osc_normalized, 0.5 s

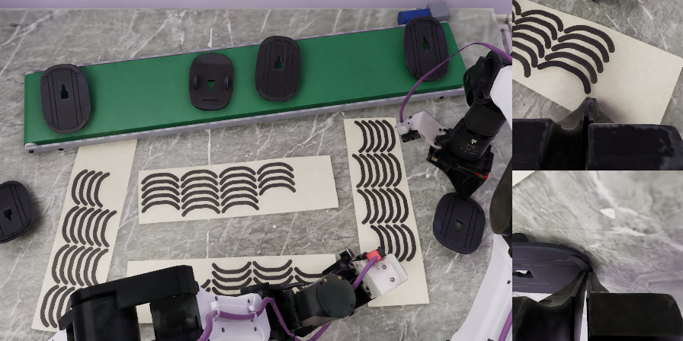R 335 -383 20, -33 12 -94, 84 -41 -35, 5. L 193 -211 20, 53 -78 -33, -84 -54 -7, 0. Camera 2 -5 863, 39 -1 -92, 3 -100 2

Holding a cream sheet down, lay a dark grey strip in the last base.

[-0.029, 0.004, 0.016, 0.050, 0.039, 0.070, 1.00, 0.000, -0.001, -0.002, 0.000, 0.000, 0.000, 1.00]
